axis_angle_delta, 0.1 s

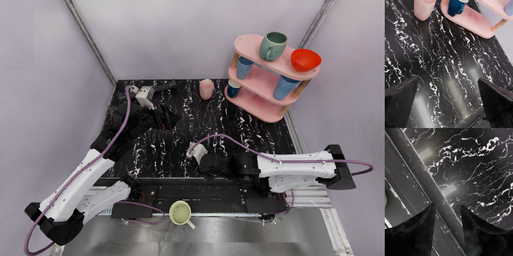R 78 -16 154, 40 55 -73, 84 -53 6, 38. L 246 115 311, 76 -57 -29, -44 -80 41, 87. Camera -136 21 855, 51 0 -86, -2 -100 -2

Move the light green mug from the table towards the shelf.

right position: -3.8 3.0 0.8; rotation: 0.03 0.50 0.86 6.5; gripper: 3.2
left position: 0.0 0.0 0.0
